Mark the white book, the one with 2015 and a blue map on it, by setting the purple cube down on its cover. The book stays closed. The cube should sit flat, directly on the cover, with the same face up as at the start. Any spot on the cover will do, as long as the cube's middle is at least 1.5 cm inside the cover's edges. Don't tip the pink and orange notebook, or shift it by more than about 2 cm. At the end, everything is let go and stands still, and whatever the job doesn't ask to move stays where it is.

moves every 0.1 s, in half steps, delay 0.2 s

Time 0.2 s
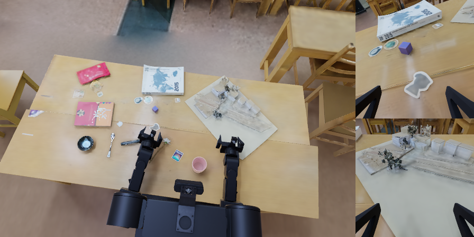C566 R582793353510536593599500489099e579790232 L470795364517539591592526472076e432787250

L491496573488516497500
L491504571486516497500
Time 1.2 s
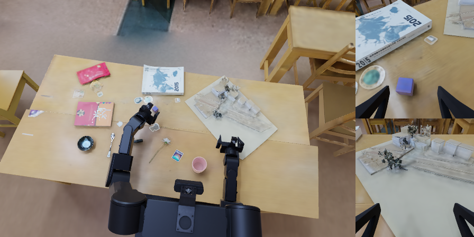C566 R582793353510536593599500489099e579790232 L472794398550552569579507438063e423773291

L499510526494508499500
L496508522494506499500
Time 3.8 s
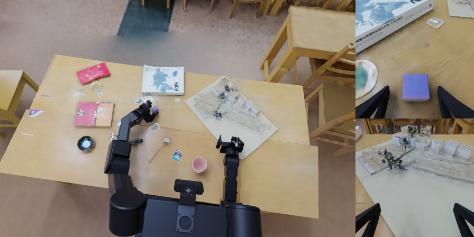C566 R582793353510536593599500489099e579790232 L470808403559556559571500430063e423765303

L504502500
L504502500
L504502500
L504500500
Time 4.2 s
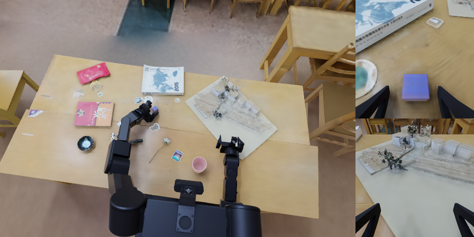C566 R582793353510536593599500489099e579790232 L470809403559556559571500430063e423765303

hold
hold
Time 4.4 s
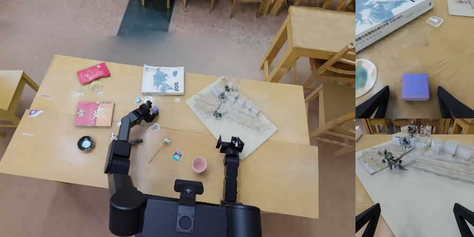C566 R582793353510536593599500489099e579790232 L470809403559556559571500429063e423765303

hold
hold
L504498502
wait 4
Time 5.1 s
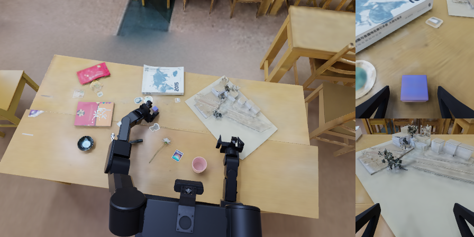C566 R582793353510536593599500489099e579790232 L470809403559556559571500429063e423765304

hold
L500502500500500500460
L500502500500500500460
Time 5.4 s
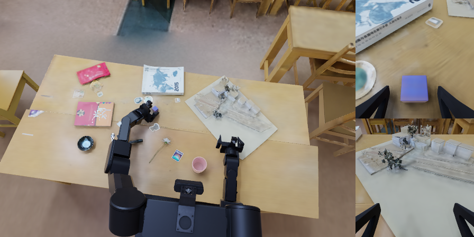C566 R582793353510536593599500489099e579790232 L470809403559556559571500429063e423765304

L500500500500500500460
L500498500500500500471
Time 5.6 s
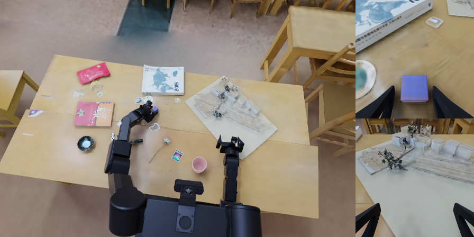C566 R582793353510536593599500489099e579790232 L470809403559556559571500429039e423765304

L500498500500500500472
L500498500500500500472
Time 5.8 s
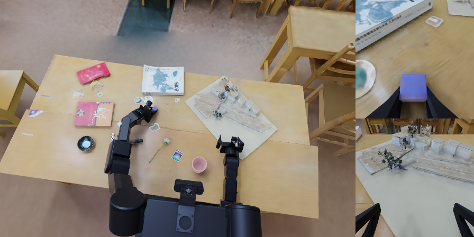C566 R582793353510536593599500489099e579790232 L470809403559556558571500429028e423765304

L500498500500500500472
L500476500
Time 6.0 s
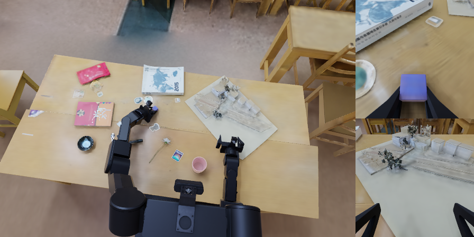C566 R582793353510536593599500489099e579790232 L470809403559556558571500429028e423765304

L500458500
L498432502
L496418500
